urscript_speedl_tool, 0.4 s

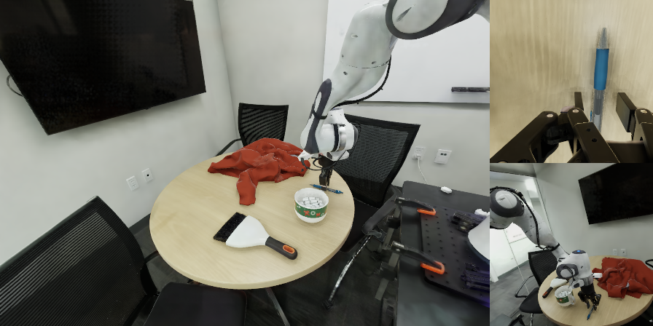R 303 549 731, 1 100 0, 57 0 82, 38. Camera 570, -5 47 88, 99 11 0

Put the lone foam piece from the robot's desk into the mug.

speedl(in_tool([-0.004, 0.001, -0.108, 0.00, 0.00, 0.00]), a=5)
rq_move(144)
